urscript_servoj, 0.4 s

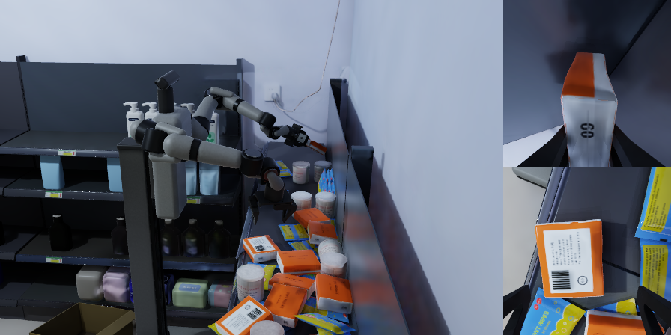R joints 14 114 27 -104 32 -24 -87, 399 -393 117, -13 20 -97, 93 35 -5, 90. L joints 41 119 58 -126 52 57 7, 521 408 126, 74 44 -51, -41 -31 -86, 29. Camera 473 -1756 788, -9 94 -34, 100 9 0
servoj([0.2528, 1.9845, 0.4746, -1.8137, 0.5555, -0.4164, -1.5238]) # right
rq_move(0) # right
servoj([0.7162, 2.0836, 1.0153, -2.1960, 0.9102, 1.0005, 0.1262]) # left
rq_move(172) # left

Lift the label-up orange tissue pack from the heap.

servoj([0.3260, 2.0221, 0.4509, -1.7227, 0.5690, -0.5514, -1.4855]) # right
rq_move(1) # right
servoj([0.8176, 2.1246, 1.0196, -2.1256, 0.9551, 0.9704, 0.2110]) # left
rq_move(255) # left
